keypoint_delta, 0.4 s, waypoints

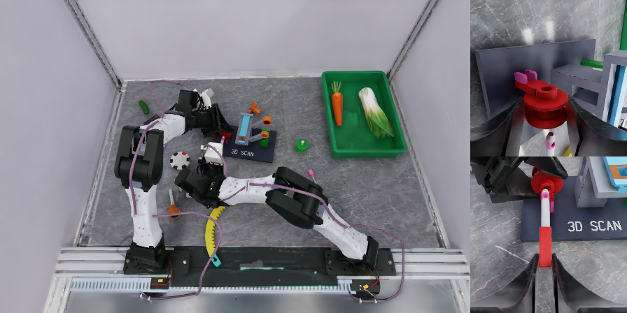R -96 892 477, 18 24 95, 98 1 -19, 12. L -70 895 598, 69 62 37, 70 -70 -13, 43. Camera 948, -4 88 48, 100 4 0

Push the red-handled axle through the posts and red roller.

R502496508505512495495512497 L499499501490510501510491498
